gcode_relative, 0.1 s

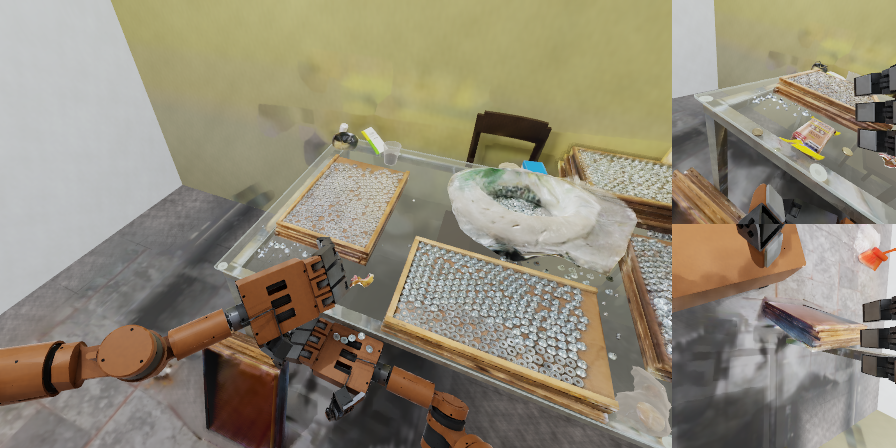R 393 31 -174, -13 -2 -99, -96 -24 13, 114, tips -129 -30 147, -226 -161 108, -202 -193 105, -176 -221 95. L 516 109 35, 57 47 -67, 82 -33 46, 115, tips -132 40 142, -208 171 108, -183 201 107, -152 224 100. Base. Camera 85 2 649, 74 0 -67, -1 -100 0

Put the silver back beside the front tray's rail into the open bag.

T2 G91 G1 X0.6 Y1.2 Z-0.2 A0.0 B0.0 C0.0 S114.3
